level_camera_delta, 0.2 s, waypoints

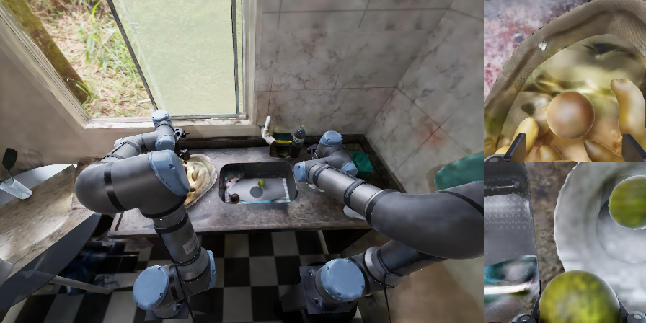R 351 842 578, 0 100 5, 100 0 -5, 62. L -358 824 685, 0 100 0, 97 0 -22, 88. Camera 1060, -1 77 64, 100 1 0

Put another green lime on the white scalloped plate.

R592535531494491499459
